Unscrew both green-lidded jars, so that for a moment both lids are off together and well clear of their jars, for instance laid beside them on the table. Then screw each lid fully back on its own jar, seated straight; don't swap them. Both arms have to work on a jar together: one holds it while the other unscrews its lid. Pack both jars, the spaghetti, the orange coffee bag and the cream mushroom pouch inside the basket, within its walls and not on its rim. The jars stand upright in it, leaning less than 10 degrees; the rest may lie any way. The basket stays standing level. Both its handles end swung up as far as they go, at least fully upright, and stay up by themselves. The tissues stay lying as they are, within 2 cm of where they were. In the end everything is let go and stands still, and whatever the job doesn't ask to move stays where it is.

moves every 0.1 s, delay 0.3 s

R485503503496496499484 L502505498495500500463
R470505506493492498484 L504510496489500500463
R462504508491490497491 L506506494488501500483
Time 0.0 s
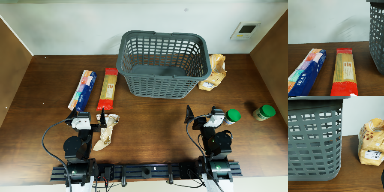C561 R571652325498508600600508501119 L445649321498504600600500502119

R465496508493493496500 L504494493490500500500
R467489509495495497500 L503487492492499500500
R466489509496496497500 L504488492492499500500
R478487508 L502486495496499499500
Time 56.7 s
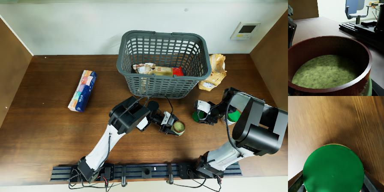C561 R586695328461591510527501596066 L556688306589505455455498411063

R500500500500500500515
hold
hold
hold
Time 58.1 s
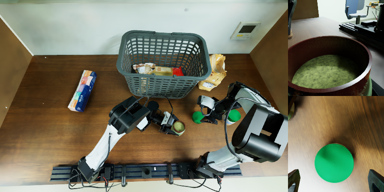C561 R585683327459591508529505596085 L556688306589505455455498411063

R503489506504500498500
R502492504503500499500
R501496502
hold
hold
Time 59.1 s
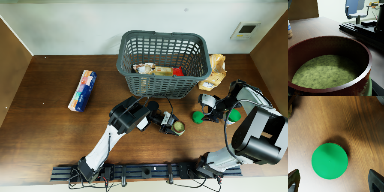C561 R586680328460591511529501596086 L556688306589505455455498411063

R538484498501507499500 L531493490
R538487497500506500500 L535497491
R539491496499506500500 L536499491
R539494496499506500500 L535503492
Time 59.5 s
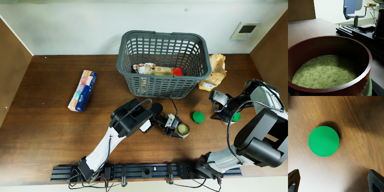C561 R597672328463591517541500591086 L561685301588505453453498412063

R537496495499506500500 L532507493499497502490
R526500496498503501500 L523511497499497502490
R522503496498502501500 L516517500499497502490
R520504496498502501500 L512521503498497502490
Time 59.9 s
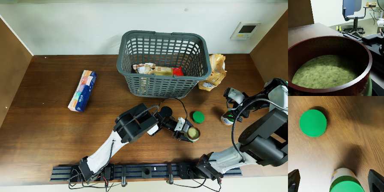C561 R611665327465591522551499586086 L572681296588504452452500412063

R519504496 L510524502498497503490
R517505496498501501500 L509524501498498503490
R514507497498501501500 L508521500498498502490
R512507497 L507520501498498502490
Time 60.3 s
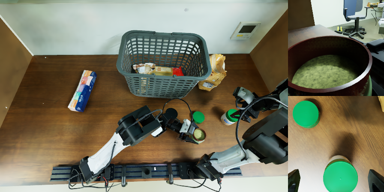C561 R619662326467591524557499582086 L577682294588504453453501412063

R511507497 L506520502498499502490
R510507497498500501500 L506519502
R510508497 L506519501
R509508497497500502500 L505519500
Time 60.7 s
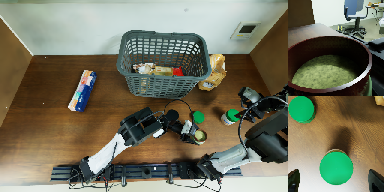C561 R623661325468591525559499581086 L579683294588504453453500412063

R507509498497499502500 L504519501
R505510498 L503518502
R503510498 L503517503
R502510498 L502517502
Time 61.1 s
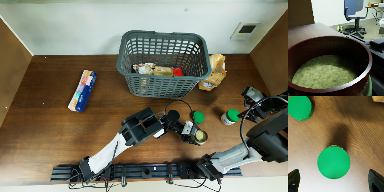C561 R625660325468591526561499579086 L580684293588504453453500412063

R502510498 L502517503
R502510498 L501515501
R502509498 L501508501500499501526
R501505498 L501501501500499500526
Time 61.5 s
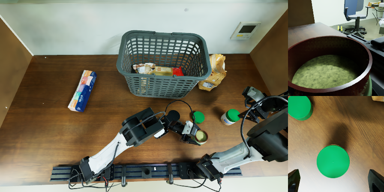C561 R626661325467591525561499580086 L580686294588504454454499411063

R501502498 L501500500500499500518
R501501499
L499502499
L499502500
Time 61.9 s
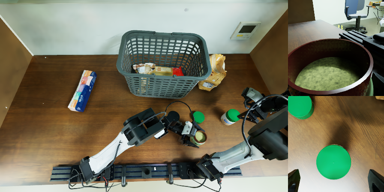C561 R626663324466591524560501580086 L581687294589505454454499411087

L499502500
L499502500
L499502499
L499502499
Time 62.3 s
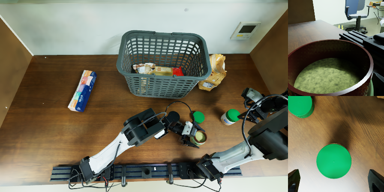C561 R626663324466591523559501580086 L581688294589505454454499411088

L499502500
L499502499
L499502499
L499502499
L499501499
L499502499
L499502499
L499501499
hold
R499507500500504500500 L485500506
R498514500500507500500 L472498513
R496520499500510501500 L465493517
R492520496499512502500 L459490525501499499500
R492516497500513501500 L457490526501498499500
R492513497500513501500 L458490523502498499500
R492514497501510501500 L458491521502498499500
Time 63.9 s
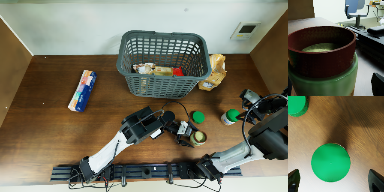C561 R627670325468592525564502577086 L572689297589506455456497410088

R493517497501507501500 L458491520503498499500
R492518497501504501500 L461491519503498499500
R493512498 L472491515503499498500
R493507498 L476491512503499498500
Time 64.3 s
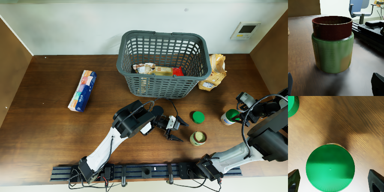C561 R627676325471592527571501571086 L560689303591507459459496409088

R494503498 L478491510502499498500
R494503498 L478491511502499498500
R494503498 L481491511
R494503498 L484491509502499498500
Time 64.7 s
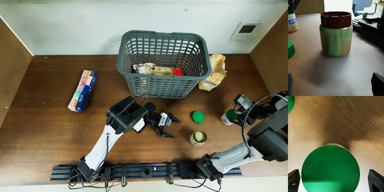C561 R626680324472592528572501570086 L550690307592508462462496407088

R493503498 L486491508
R494502499 L487491508
R494502499 L487491508
R494502498 L487491508502499499500
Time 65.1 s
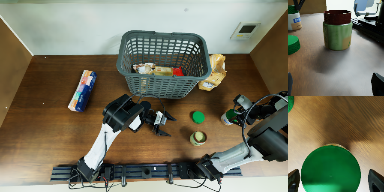C561 R626680324472592528572501570086 L546690309593507464464497407088

R494503498 L488491508
R495501499 L491491507
R497498501 L493491505
R498497502 L495491504
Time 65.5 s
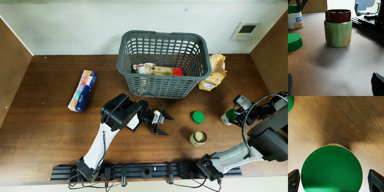C561 R626681324471592527572502569086 L544690311593508464464497407088

R498497501 L495491504
R498496501 L496491504
R499496501 L496491504
R500496501 L497491504
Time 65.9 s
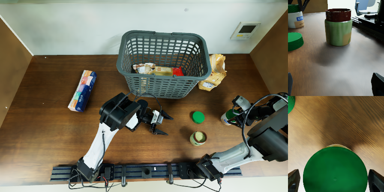C561 R625682324471592527573503569086 L543690311593508465465497406088

L499491502
L500493501
L500496500
hold
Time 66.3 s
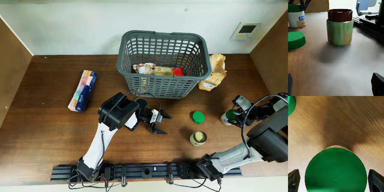C561 R625681324471591529573502569086 L541689312594508466466496406088

hold
hold
R500500500500500500465
R500500500500500500465
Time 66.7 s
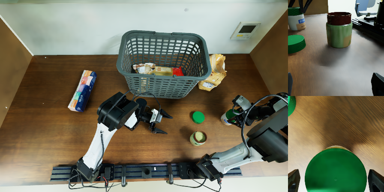C561 R625681324471591529573501569086 L541688312593507465465498406088

R500500500499500500483
R500500499499500500484
R501500500500500500484
R501500500500500500484
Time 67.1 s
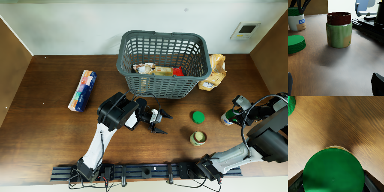C561 R625681324471591529573501569067 L541688312593507465465498406088

R501494500
R501488500
R501472501
R506456505502500497490
R510461508504500495490
R510475508504500495490
R506489505502500497490
R504494503
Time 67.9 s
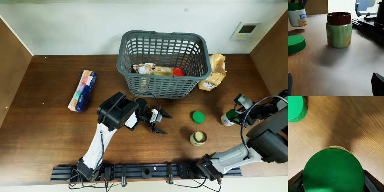C561 R624672323469591527573504568067 L541688312593507465465498406088

R505494503
R505494503
R504494503
R503496502
R502498501
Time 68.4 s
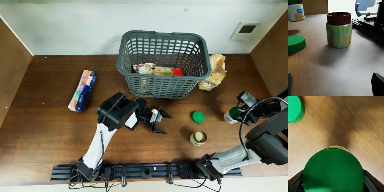C561 R624671324471591528573502568067 L541688312593507465465498406088

hold
hold
hold
hold
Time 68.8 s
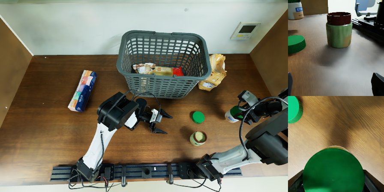C561 R625670324472591529573501568067 L541688312593507465465498406088

R485498500500501500490
R471494500501502500490
R458492499502503501490
R452493500502503502490
R451496500502504503490
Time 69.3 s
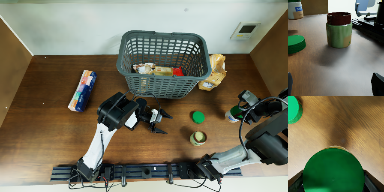C561 R623668324472591530574500568067 L541688312593507465465498406088

R451498499502504504490
R450499498502505505490
R450499499502505505490
R450500498501505506490
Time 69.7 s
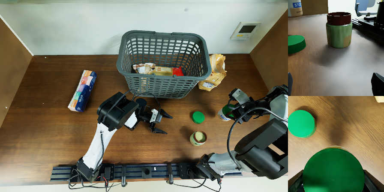C561 R611665324475591532574497567067 L541688312593507465465498406088

R450502497501505506490
R451504496501506506490
R452504495500506505490
R453506493498506505490
